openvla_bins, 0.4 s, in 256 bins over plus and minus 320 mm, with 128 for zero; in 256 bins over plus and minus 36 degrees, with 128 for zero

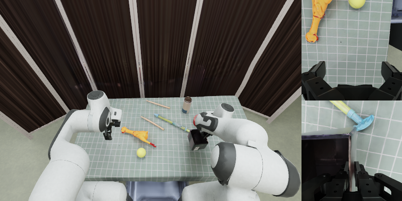R 371 245 1080, -10 64 76, 99 -4 16, 8. L -232 185 936, 2 64 77, -1 77 -64, 85. Camera 1147, -3 -63 -77

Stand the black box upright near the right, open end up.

146 125 125 129 130 125 25 128 128 128 128 128 128 255
